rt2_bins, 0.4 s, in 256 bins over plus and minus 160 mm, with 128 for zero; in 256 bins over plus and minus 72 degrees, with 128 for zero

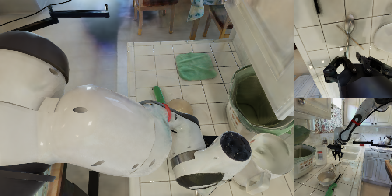R 632 -93 61, 2 0 -100, 98 -18 2, 45. Camera 416 -238 834, 6 56 -83, 99 -11 0

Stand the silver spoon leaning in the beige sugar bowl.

0 128 128 128 128 128 128 123
